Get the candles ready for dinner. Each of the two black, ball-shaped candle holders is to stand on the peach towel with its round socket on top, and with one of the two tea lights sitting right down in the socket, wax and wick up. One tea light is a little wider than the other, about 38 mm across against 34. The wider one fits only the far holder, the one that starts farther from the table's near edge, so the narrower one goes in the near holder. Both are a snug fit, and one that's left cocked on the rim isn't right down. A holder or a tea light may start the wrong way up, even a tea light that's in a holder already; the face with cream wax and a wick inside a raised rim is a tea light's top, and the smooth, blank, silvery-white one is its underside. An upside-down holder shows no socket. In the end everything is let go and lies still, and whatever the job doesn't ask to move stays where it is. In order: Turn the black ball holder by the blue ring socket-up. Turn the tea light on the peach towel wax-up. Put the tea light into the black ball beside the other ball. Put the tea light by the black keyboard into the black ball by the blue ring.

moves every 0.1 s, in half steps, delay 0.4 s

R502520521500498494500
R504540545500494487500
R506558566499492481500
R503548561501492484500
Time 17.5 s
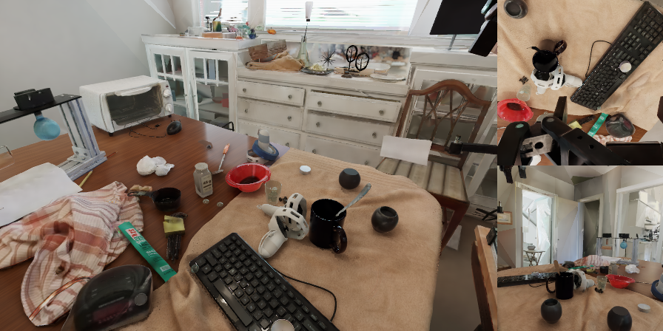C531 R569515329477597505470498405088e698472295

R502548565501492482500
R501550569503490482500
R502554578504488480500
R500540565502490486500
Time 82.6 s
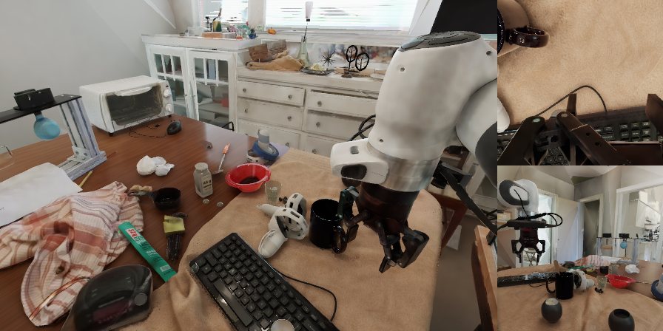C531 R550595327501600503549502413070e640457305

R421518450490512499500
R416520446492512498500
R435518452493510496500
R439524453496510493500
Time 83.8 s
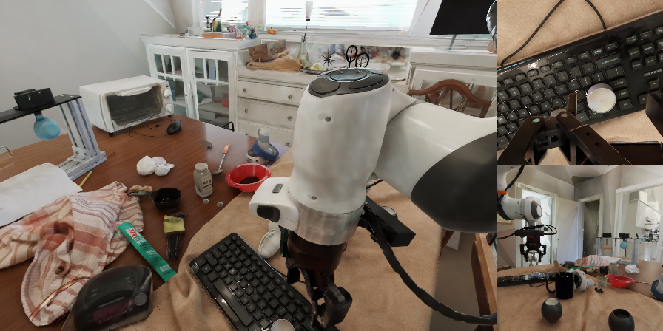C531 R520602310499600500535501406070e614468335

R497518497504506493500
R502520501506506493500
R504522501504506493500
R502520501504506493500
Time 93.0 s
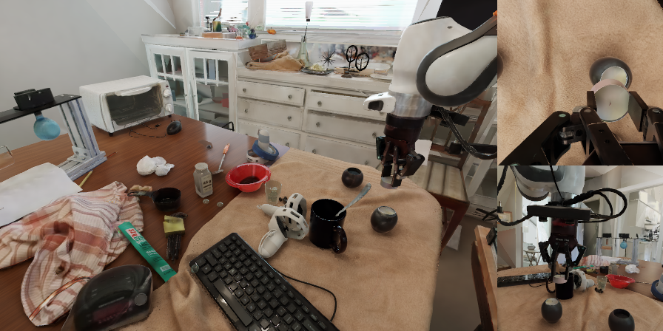C531 R588592385505600495516495401037e645456315

R483504595488492497490
R486504577488494497490
R487508582488494499490
R486510583488494499490
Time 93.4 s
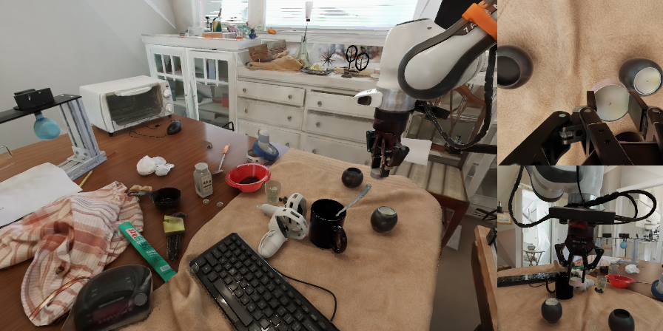C531 R586593397505600495516494401037e642457325

R485508585488494499490
R487506565490494497490
R489508557490494497490
R490508549490492497490
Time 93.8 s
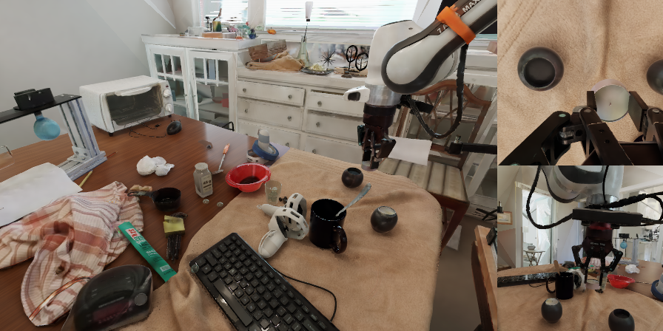C531 R585594409505600494515493401037e639459335

R490506547490494499490
R491504543490494499490
R495504538490494499490
R496502528490492497490
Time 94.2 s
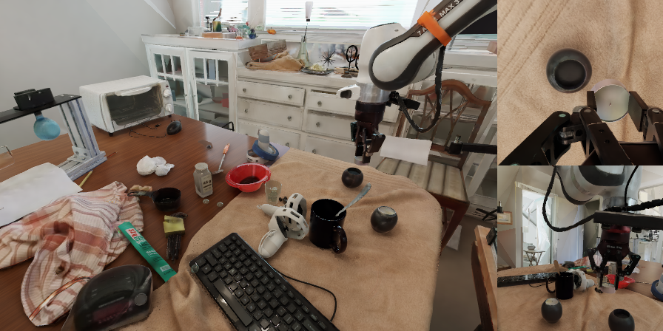C531 R584596418505600493515492401037e637462344

R497506518490492497490
R497510512490492499490
R497512510490494499490
R499514510490494499490
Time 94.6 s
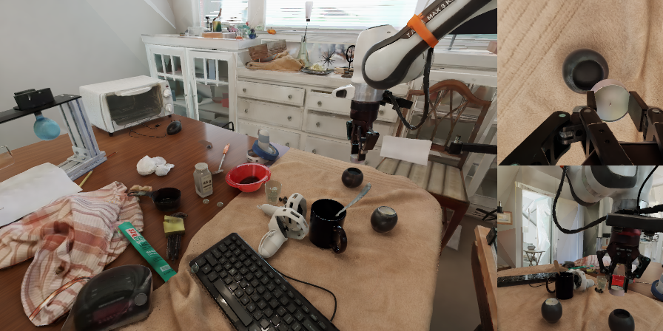C531 R583597424505600492514492401037e636464348

R499512510492494500490
R498506508492494500490
R498502508492492500490
R496498507494492500490
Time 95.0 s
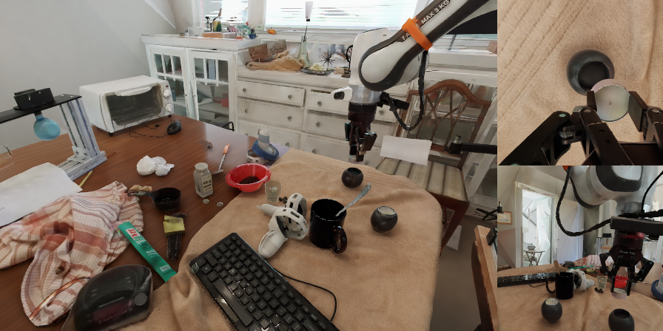C531 R583599425506599491514490401037e636466351

R496496507494492500490
R498496506494492500490
R498496506494492500490
R499496504494494500490
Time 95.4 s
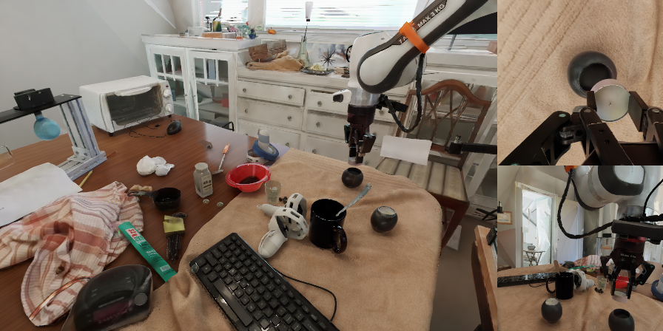C531 R583601426506599490514489402037e635467352

R498498501496496501490
R496500499
R495500496
R497500495
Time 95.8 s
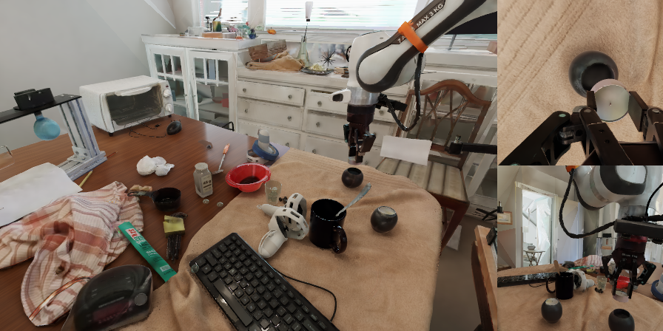C531 R583600426506599489516488402037e635467353

R497498495
hold
hold
hold
